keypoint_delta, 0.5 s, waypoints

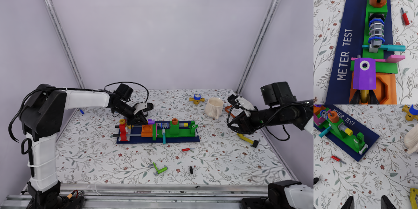R 302 456 418, -43 74 51, 76 0 65, 33. L -70 564 533, 69 72 5, 6 1 -100, 9. Camera 660, -1 64 77, 100 2 0

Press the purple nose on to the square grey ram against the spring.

R500500500503499502496500497 L511516493503496499506497482
